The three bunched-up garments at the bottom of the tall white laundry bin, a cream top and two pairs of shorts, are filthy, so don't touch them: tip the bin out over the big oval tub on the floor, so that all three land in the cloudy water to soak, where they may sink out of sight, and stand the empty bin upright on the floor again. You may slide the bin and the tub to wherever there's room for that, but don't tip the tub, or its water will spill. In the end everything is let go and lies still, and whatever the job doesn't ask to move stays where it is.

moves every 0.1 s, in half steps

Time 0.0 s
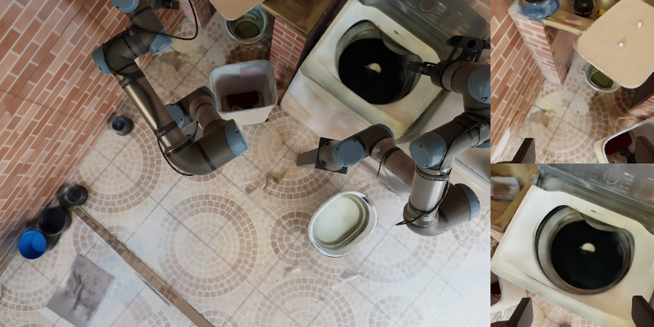C588 R638722333511588547598498481088 L423756406509587549598501480088

R489512504493492497474 L519502503498506500500
R475524509489486496474 L537506503498512498500
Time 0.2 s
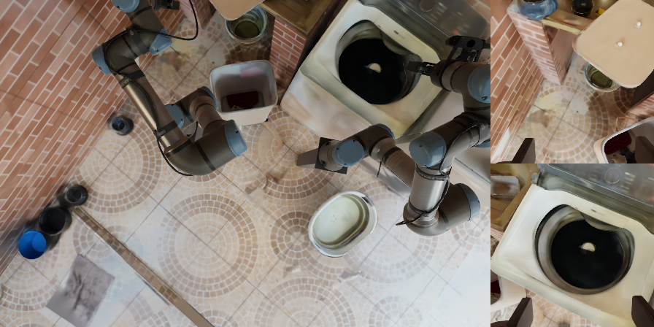C588 R637723333511588546598497483080 L425756406510587549597501478088

R450550517476470492474 L578510506495524497500
R435568522470462489490 L603514507495532497500
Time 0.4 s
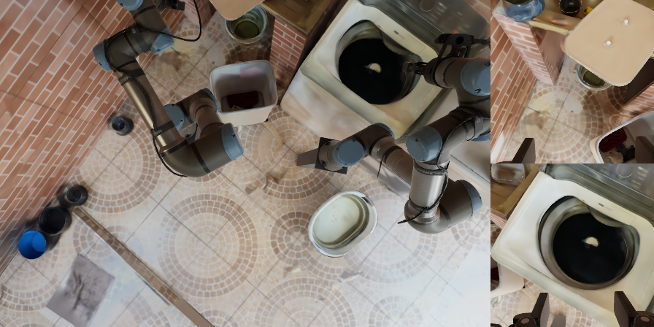C588 R633727335509591540600494492062 L432757406515587546596500470088

R416588528459448485500 L640520506493544497500
R406596528457444486500 L652522506493548497500
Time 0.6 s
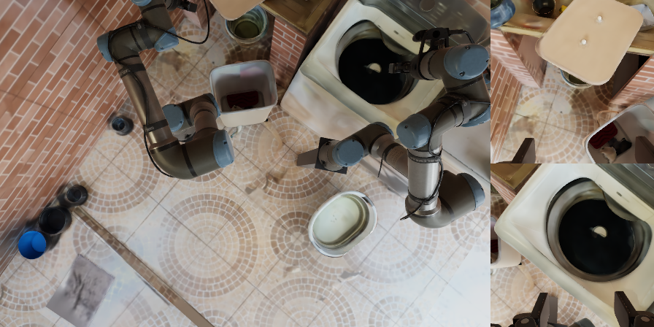C588 R627733337508594532599490504062 L441759407520588543592498461088

R397602527455438486500 L665522500493550497500
R397602523457436486500 L664520498493548497500
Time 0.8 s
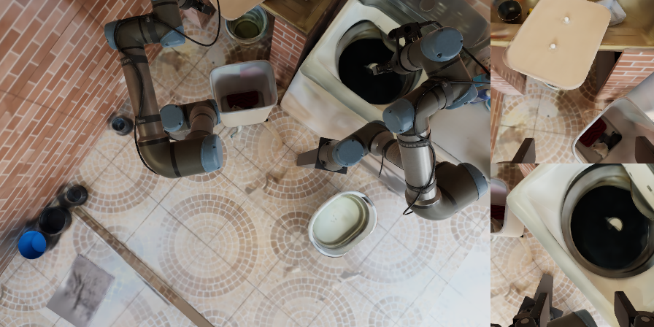C588 R616744340507598517595488530062 L460761407529589536583496444088

R395600518459434485500 L665520491496546499500
R397600513461432487500 L663520492496546499500
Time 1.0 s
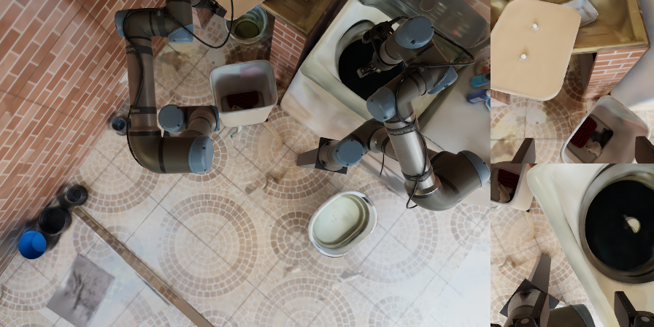C588 R606753341509599506585489551062 L474763406534589530574495432088

R396598509463432489500 L664522485498544500500
R394598508465430488500 L662520484498542500500
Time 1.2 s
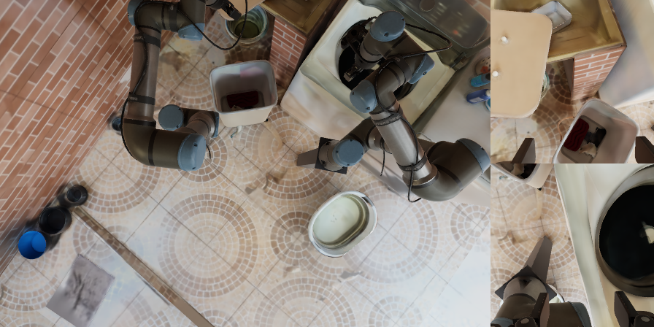C588 R597762342513599497572493569062 L489765405538589524563494423088

R391598504467428488500 L663522480502540500500
R391600502470428489500 L661520480502538500500
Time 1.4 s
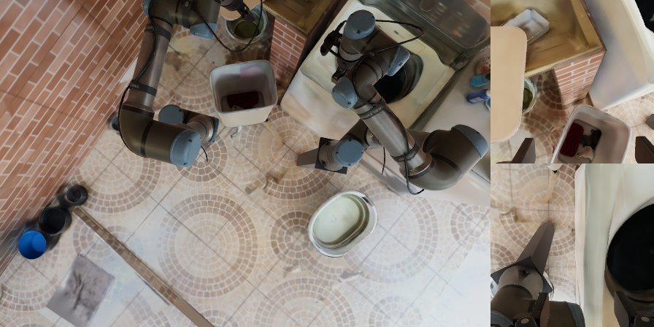C588 R587771343518598490554499584062 L504767403541589520553494416088

R392600498472426491500 L647520479504534501500
R390600498474426491500 L630516480504528501500
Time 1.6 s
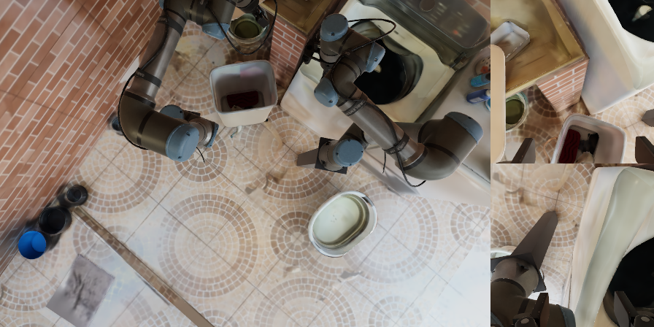C588 R580778343522597487539504592062 L514768402542589517546495411088

R387602497476426492500 L595512484504520501500
R385604497478426492500 L571508487504514499500
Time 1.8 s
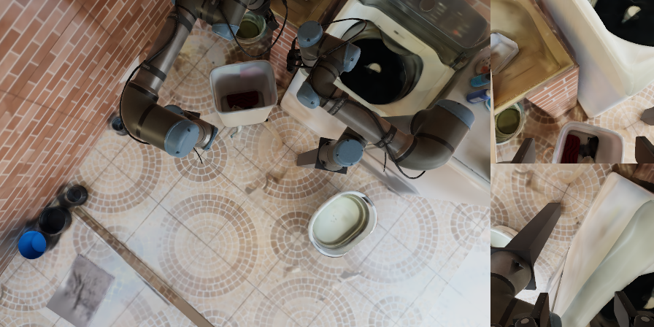C588 R567789342529594485511512599062 L526770400543589515538497408088

R384606497479426496500 L533504494502506500500
R382608498477426496500 L516502497
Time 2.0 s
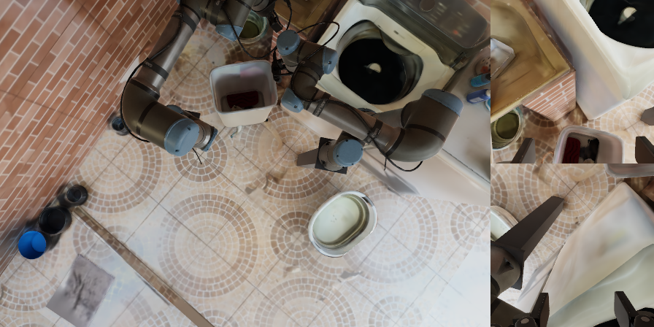C588 R557799342534593486488519598062 L529771399544589515537497407088

R380610502475432499500
R381612504475434499500
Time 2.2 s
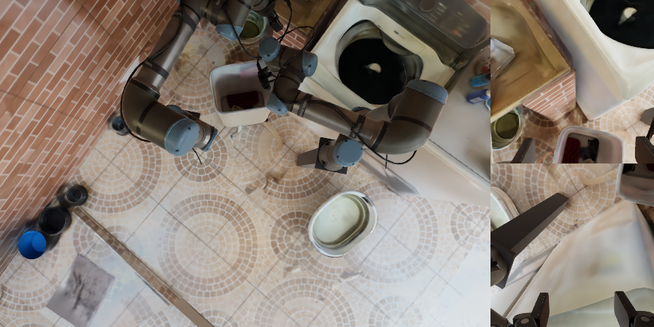C588 R546809342537592487468526591062 L529770399544589515537497407088

R380610510476442502500
R378610513474446505500
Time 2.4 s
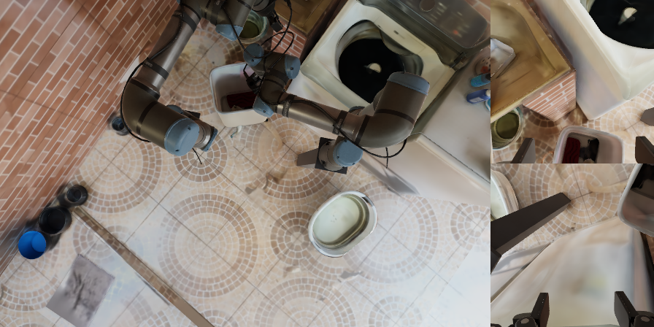C588 R535819343539591487452533581062 L529770399544589515537497407088

R379610515473452509500
R379610517472454511500
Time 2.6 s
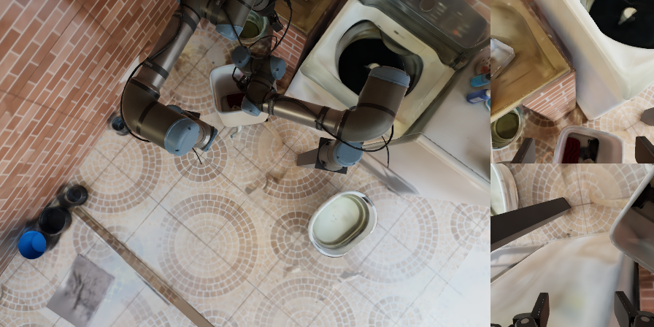C588 R524829345539591485439538570062 L529770399544589515537497407088

R380610521472456515500
R380610523472458515500
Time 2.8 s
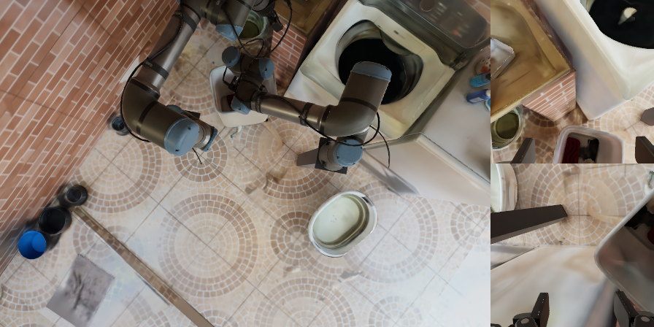C588 R513839347537591482429540557062 L529770399544589515537497407088

R380612524473460519500
R380612524473464521500
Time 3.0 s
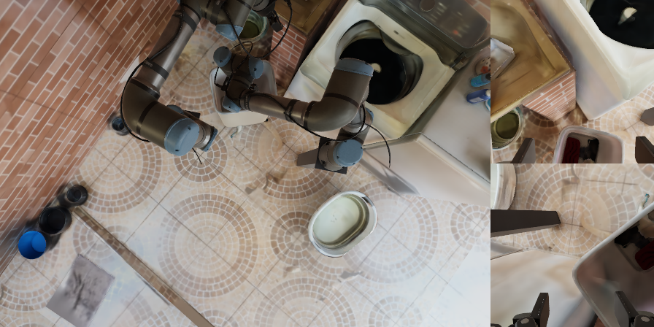C588 R502849349534592479420540544062 L529770399544589515537497407088

R383614528474464525500
R383614528474464525500
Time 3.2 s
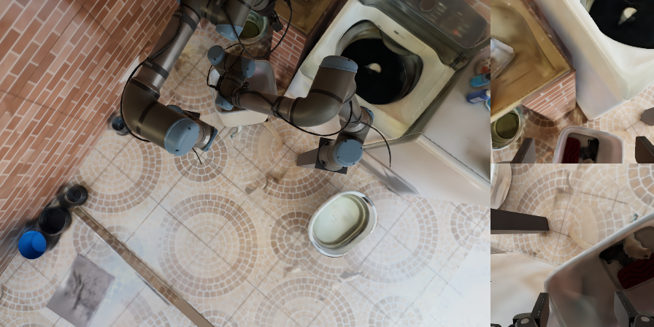C588 R492859351529592475412536532062 L529770399544589515537497407088

R384614530477464529500
R384614530477464531500
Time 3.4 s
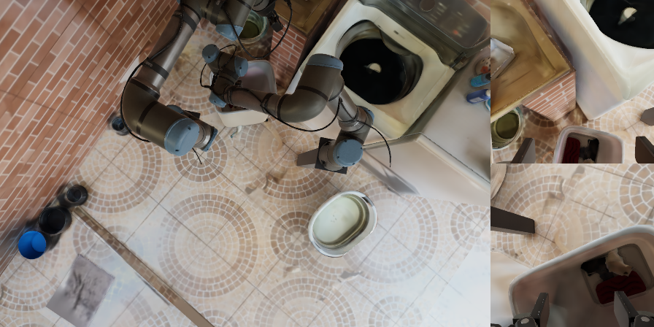C588 R481869354524593471406530519062 L529770399544589515537497407088

R386614530480464534500
R386614530482462534500
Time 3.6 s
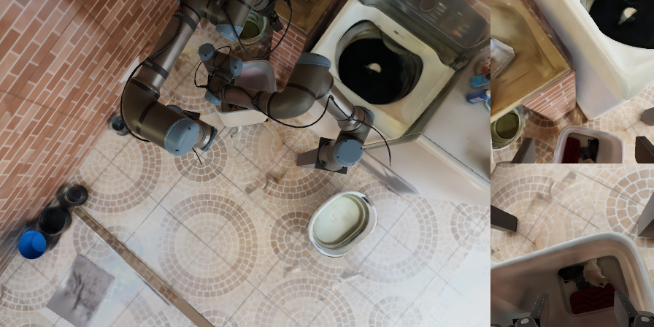C588 R470879357517593467402520506062 L529770399544589515537497407088

R395604526486466533500
R405596524489468530500
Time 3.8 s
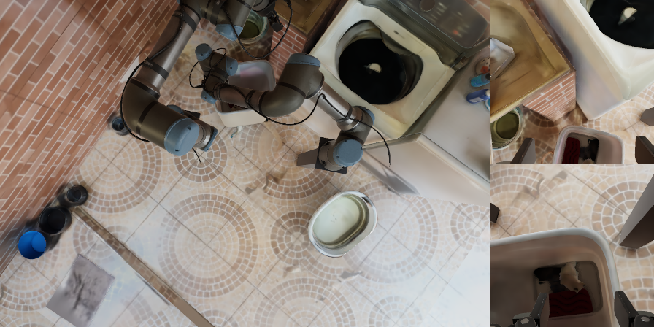C588 R461889359511593465401510495062 L529770399544589515537497407088

R432570517492476524500
R450554514495482517500
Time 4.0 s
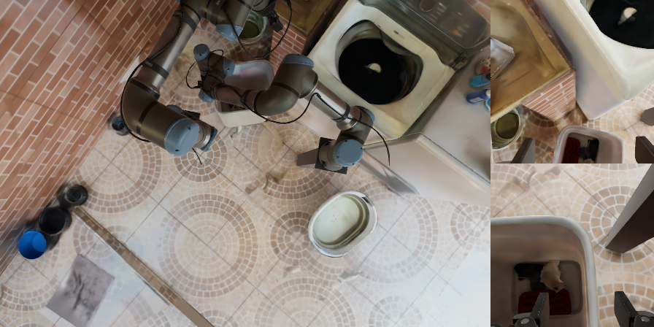C588 R455895360507593463401503487062 L529770399544589515537497407088

R477526506498492509500
R490512502
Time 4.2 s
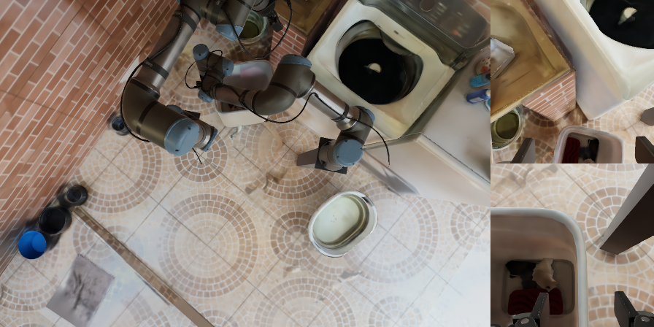C588 R453897361506593463401500485062 L529770399544589515537497407088

hold
hold
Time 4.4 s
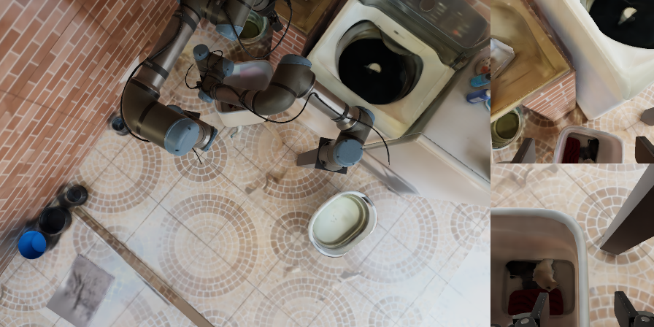C588 R453898361506593463401500485062 L529770399544589515537497407088

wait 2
R497512505
R494526509
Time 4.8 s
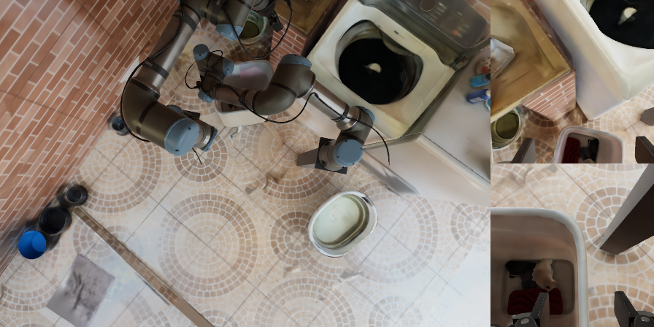C588 R452898361506593463401500485062 L529770399544589515537497407088

R492550512
R496566511
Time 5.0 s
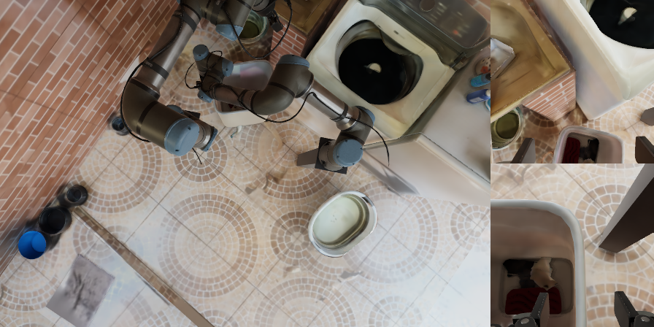C588 R452901362505593463401500485062 L529770399544589515537497407088

R500568508
R501562504
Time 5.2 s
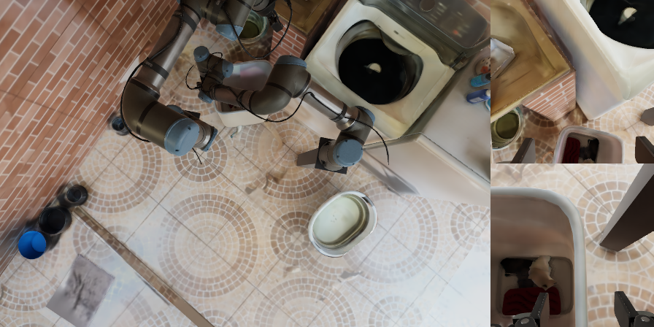C588 R451907363505593463401500485062 L529770399544589515537497407088

R500550502500500498465
R502544500500500498465
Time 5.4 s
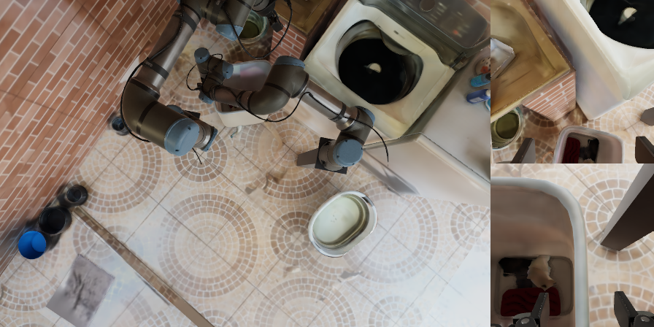C588 R451912363506593463401500485054 L529770399544589515537497407088

R502534500500500498465
R504532499500500500480
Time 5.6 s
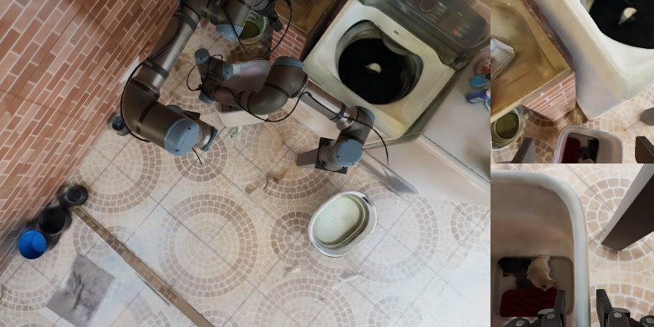C588 R451915363506593463401500485029 L529770399544589515537497407088

R502522500500500500470
R502512500500500500473
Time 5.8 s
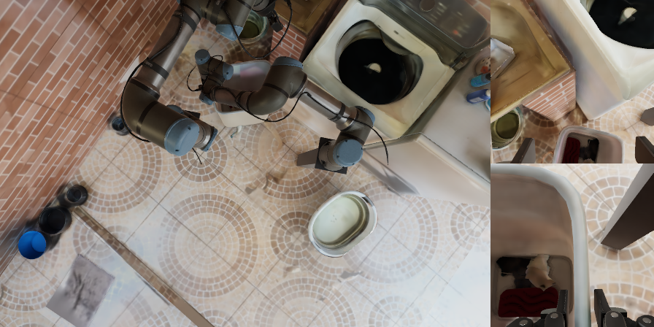C588 R451916363505593463401500485022 L529770399544589515537497407088

R504506499500500498474
R502506500500500498484
